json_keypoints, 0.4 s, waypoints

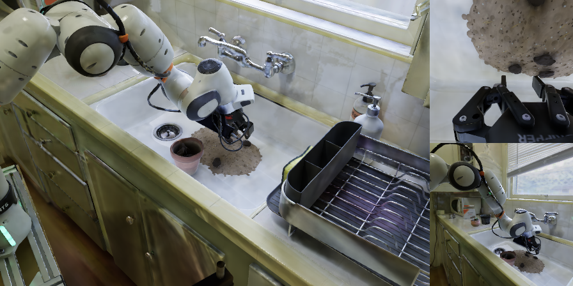R 768 4 84, 42 6 -91, -21 98 -3, 47. Camera 91 -843 918, 43 64 -63, 83 -56 0
{"arm": {"points": [717.3, -3.8, 192.2, 774.8, -29.2, 84.6, 760.5, 36.4, 82.5]}}

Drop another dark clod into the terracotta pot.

{"arm": {"points": [751.3, 0.6, 133.1, 807.8, -21.2, 24.3, 793.0, 43.9, 24.0]}}
